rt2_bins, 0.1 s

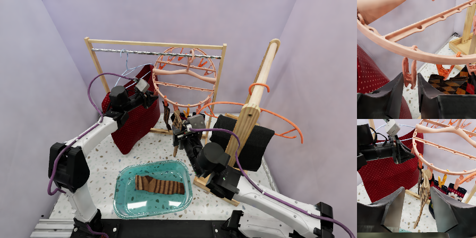R 263 -64 419, 91 38 19, 38 -92 2, 44. L 528 69 357, 69 -72 3, -69 -68 -24, 24. Camera -121 -67 851, 69 2 -72, 1 -100 -1

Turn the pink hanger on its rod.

0 128 128 128 128 128 128 127 128 130 130 128 128 128 225
